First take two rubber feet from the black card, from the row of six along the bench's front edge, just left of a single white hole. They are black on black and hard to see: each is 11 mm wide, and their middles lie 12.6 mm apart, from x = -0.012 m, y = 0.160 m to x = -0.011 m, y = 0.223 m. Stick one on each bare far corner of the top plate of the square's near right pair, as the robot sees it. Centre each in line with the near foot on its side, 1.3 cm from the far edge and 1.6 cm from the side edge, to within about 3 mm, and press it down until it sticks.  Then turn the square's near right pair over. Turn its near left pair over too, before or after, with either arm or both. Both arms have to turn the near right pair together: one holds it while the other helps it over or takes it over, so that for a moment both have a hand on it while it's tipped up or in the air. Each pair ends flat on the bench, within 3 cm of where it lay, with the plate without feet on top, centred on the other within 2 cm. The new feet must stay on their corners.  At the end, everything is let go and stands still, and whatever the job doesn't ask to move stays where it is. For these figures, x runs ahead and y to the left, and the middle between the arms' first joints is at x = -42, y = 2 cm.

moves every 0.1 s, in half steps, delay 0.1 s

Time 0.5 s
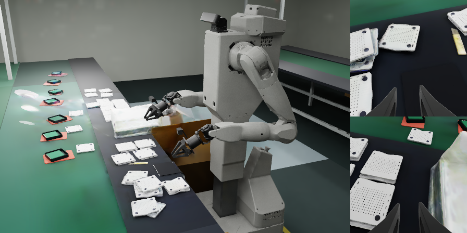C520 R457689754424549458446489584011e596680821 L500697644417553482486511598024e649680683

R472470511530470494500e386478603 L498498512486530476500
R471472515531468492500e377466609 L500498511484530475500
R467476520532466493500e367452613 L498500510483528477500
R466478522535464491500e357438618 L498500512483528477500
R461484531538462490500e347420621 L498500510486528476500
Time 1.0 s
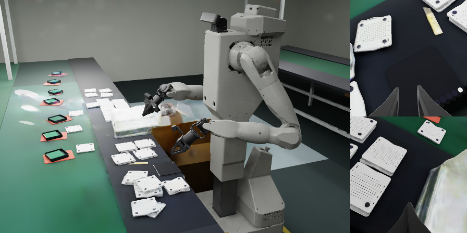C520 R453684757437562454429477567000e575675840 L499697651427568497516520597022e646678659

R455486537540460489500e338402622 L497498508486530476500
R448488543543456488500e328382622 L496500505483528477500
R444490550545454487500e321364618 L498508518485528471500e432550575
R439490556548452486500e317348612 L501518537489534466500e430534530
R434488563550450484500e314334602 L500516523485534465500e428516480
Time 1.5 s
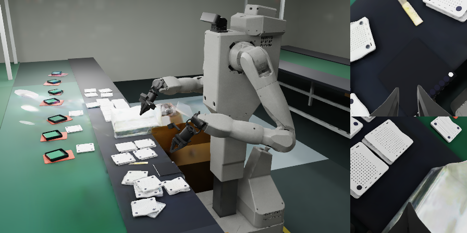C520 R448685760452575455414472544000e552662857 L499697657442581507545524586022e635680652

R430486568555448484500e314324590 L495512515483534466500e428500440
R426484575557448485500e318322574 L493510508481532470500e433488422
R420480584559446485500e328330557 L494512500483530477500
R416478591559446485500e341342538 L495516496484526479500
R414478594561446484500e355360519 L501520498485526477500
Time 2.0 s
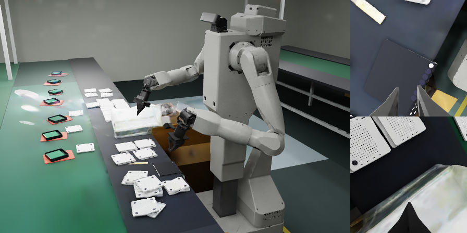C520 R444686763467586460406473518000e533647866 L499700664464593511571520568022e621681643

R414478596562446482500e364380504 L500522500484526475500e444488460
R412478600564444481500e371396491 L495520496483526477500e441492474
R408476605566440482500e376410478 L490520503486526480500
R407476609571438481500e379422469 L500522513489528477500
R404474612573436480500e380430461 L497522501487526478500
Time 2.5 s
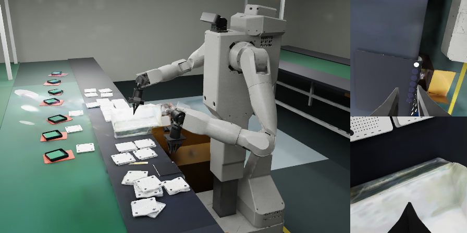C520 R437687768481594472403478490000e518636866 L501707670490599506591506541022e606676632

R414472601564446483500e398436465 L496526492488516485500
R427472590556458486500e415442471 L498526487491510488500e469474461
R435470579546468489500e429448478 L499524485494504493500
R446468566537476492500e446454485 L504522489
R456470550527484497500e459462489 L507522494
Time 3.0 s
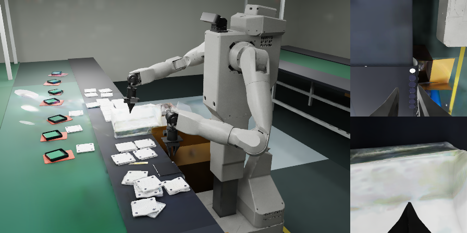C520 R431687776491599488405487470000e509631863 L499711670498600501595502532022e598672626

R466472530515492499500e474472495 L508524495
R479476511 L510526495e505494491
R491486501 L510526495e504492489
R498494499 L509522493
R501496496 L501514485
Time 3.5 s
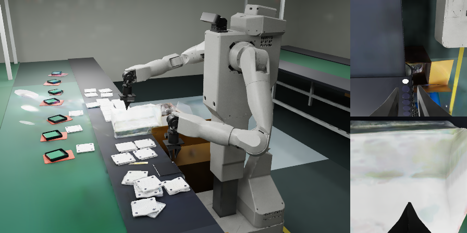C520 R425683782491600497407491465000e504627862 L501716672499600502595500531022e599672625

R501496496 L502510488
L503508491
L503506492
L503506492
L503504492
L502502494
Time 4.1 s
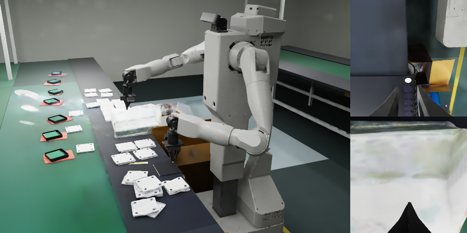C520 R426683782492600497407492464000e504627862 L501716671499600501595500531022e599672625

L501502496
hold
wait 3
L501506498
L501512496
L504516495
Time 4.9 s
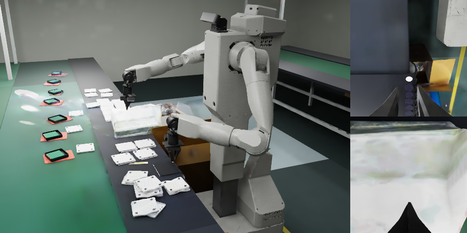C520 R426683781492600497407492464000e504627862 L501717669499600500595501532022e600672625

L503516497
L504510501
L502508501
L502510501
L503510499e500496494
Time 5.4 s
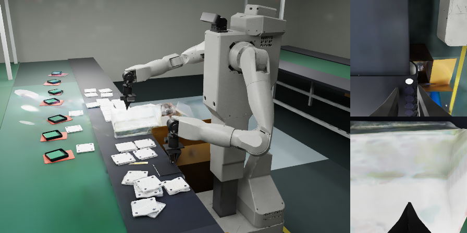C520 R426683781492600497407492464000e504627862 L501720668499600500595501532022e601672626

L503506503e498494493
hold
hold
hold
L502502501500500500486
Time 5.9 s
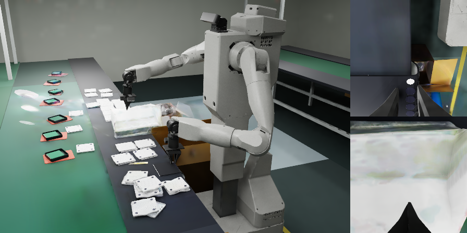C520 R426683781492600497407492464000e504627862 L501720668498600500595501532022e601672625

L502502501500500500486
L502502501501500498493
hold
hold
hold
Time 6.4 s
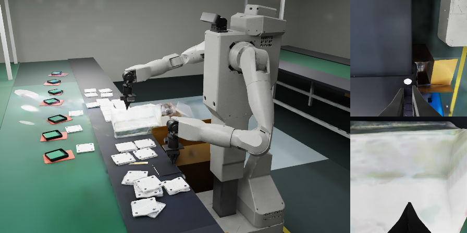C520 R426683781492600497407492464000e504627862 L501720668498600501595501532010e601672625

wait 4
L496496499
L492492497
L486482497
L482472498
L475448504
L469428508
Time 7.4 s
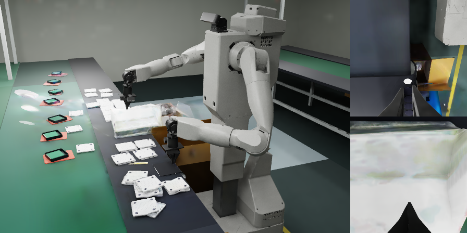C520 R426683781492600497407492464000e504627862 L501719668502600501595498532010e598671624

L454436528499512508500e440482484
L441456545499522508500e426486494
L447470545501522504500
L443474545501520504500
L444480554501524503500
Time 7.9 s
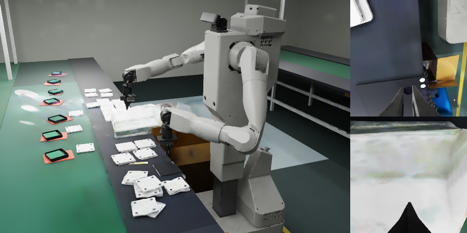C520 R426683781492600497407492464000e504627862 L492710675500600500598500520010e586668622

L443482564501526503500e419486513
L457480542501516504500e440478495
L451474535500516506500
L440476536500520506500
L438482558501526504500e422478516
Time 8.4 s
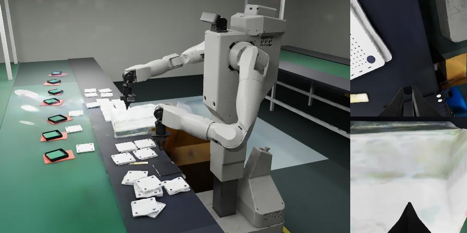C520 R426683781492600497407492464000e504627862 L482709686501600499600499501010e570666626

L460482551502518505500e436470500
L455476541501518504500
L439474538500520506500
L434478553500524506500e420468522
L461480550502516505500e437462505
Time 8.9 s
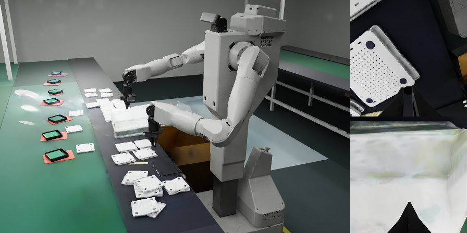C520 R426683781492600497407492464000e504627862 L474708697501600500599499485010e558662629

L460478545501518503500e435462508
L442474543501522504500
L433476550500524506500
L458478551502516505500e444468520
L466482553501518503500e443462517
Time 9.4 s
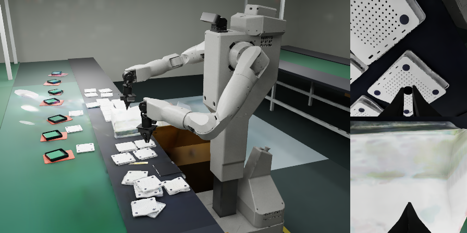C520 R426683781492600497407492464000e504627862 L464707708500600500595500468010e543656635

L453478547499522502500
L432474552500524506500
L457476548502516505500
L466480553503518503500e452464527
L460486558502524501500e443456533
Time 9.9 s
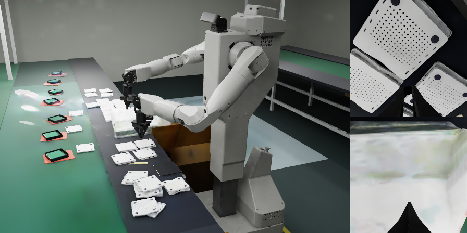C520 R426683781492600497407492464000e504627862 L455705719500600500588500452010e531650643

L445482550499524504500
L449468545504516508500
L469480544503514503500
L477498539502512501500e471476528
L479506533501512503500e471474526
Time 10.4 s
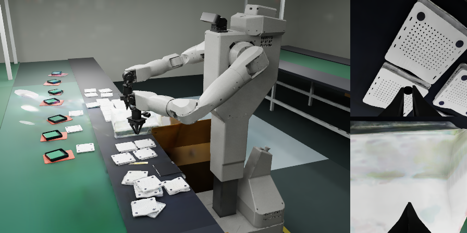C520 R426683781492600497407492464000e504627862 L447706729501600500579500439010e522644651

L480494527501510503500
L479490522502504505500
L489498517
L500504513
L500508511e492490504
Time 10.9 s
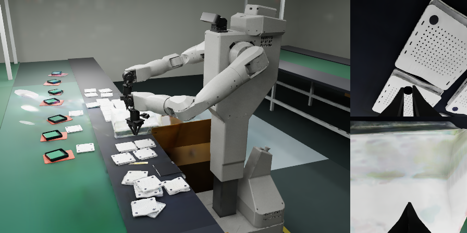C520 R426683781492600497407492464000e504627862 L445707732500600500577500436010e519641654

L500510511e490488503
L500506513
L491492512
L492490510
L495490509
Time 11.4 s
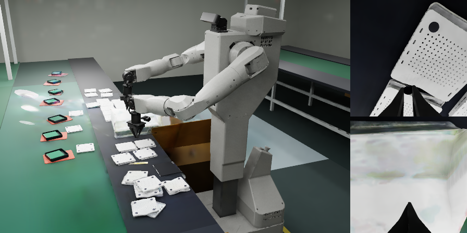C520 R426683781492600497407492464000e504627862 L446711733501600500576499436010e519641654

L495488509
L495488509
L495490509
L495492507
L499494504
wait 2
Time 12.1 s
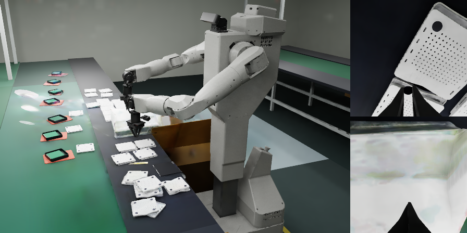C520 R426683781492600497407492464000e504627862 L446710733500600500576500435010e519641655

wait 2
L498506499
L498512499
L500512500
L501512503
L501516503
L501514503
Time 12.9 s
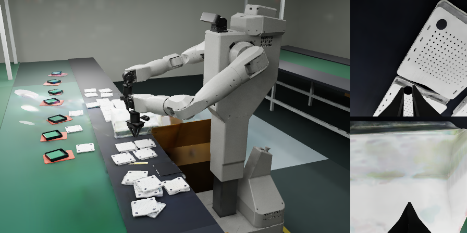C520 R426683781492600497407492464000e504627862 L444711734498600501577502436010e519641655

L504516501
L503518503
L504514501
L504510501
L504506501
